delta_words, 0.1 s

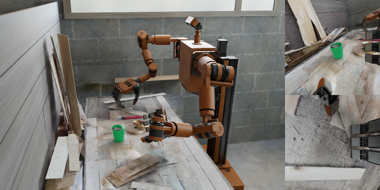R -100 810 2028, 32 93 19, 88 -22 -42, 63, tips -132 -47 136, -163 -118 130, -142 -148 127, -118 -174 116. L 6 741 1406, -93 35 -11, -21 -29 93, 121, tips -132 37 143, -216 178 107, -191 209 105, -161 232 94. Camera 851, 0 34 94, 100 0 0

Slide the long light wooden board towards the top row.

R down 3 tipaway 0 close 1t500500500i500500499m500500500 L right 0 tipaway 0t500500500i500500500m501499501r501500500
